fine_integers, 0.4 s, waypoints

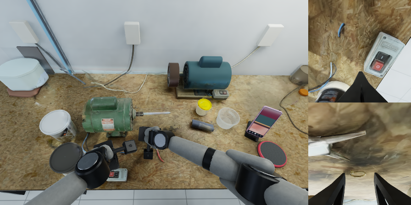R 513 132 13, 50 -4 -87, 7 100 0, 39. L 346 283 112, 10 -2 -99, -93 -36 -9, 0. Camera 180 128 721, 60 -2 -80, 0 -100 2
51341,13178,1335,883,26173,-293,3942,34606,28340,11246,-25541,17457,-1439,0

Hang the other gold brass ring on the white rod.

51400,13249,1349,914,26239,-337,3990,34582,28324,11234,-25546,17460,-1435,0
